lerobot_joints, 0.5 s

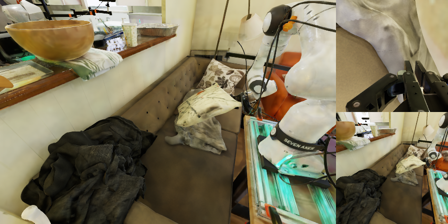R joints -72 55 -10 -111 95 130 -59, 191 -521 169, 70 -8 -71, 68 -24 70, 12. Camera 310 481 802, 28 -73 -63, -93 -37 2
{"j1.pos": -72.4, "j2.pos": 54.8, "j3.pos": -9.8, "j4.pos": -111.4, "j5.pos": 95.2, "j6.pos": 129.9, "j7.pos": -59.0, "grip.pos": 14}

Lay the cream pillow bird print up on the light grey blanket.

{"j1.pos": -71.6, "j2.pos": 56.6, "j3.pos": -10.3, "j4.pos": -111.9, "j5.pos": 94.3, "j6.pos": 131.7, "j7.pos": -56.2, "grip.pos": 0}
